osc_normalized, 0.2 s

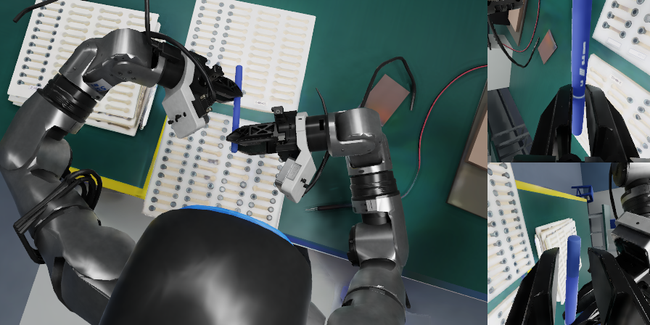R 210 48 154, -30 90 -30, 15 36 92, 22. L 284 75 137, 13 -75 -65, -34 58 -74, 9. Camera 100 5 688, 16 5 -99, 28 -96 0

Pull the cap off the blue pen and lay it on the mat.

[0.001, -0.001, 0.002, -0.006, 0.001, -0.001, 0.45, 0.000, 0.000, 0.000, 0.000, 0.000, 0.000, 1.00]
